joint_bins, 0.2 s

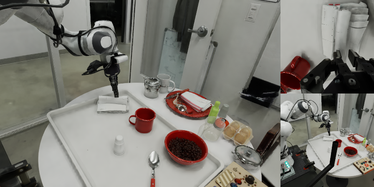R joints 47 73 -34 -63 24 123 57, 681 282 84, 3 -25 -97, 61 77 -18, 21. Camera 179 -327 576, 64 57 -52, 70 -71 9

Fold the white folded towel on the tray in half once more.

127 124 133 121 132 145 125 60
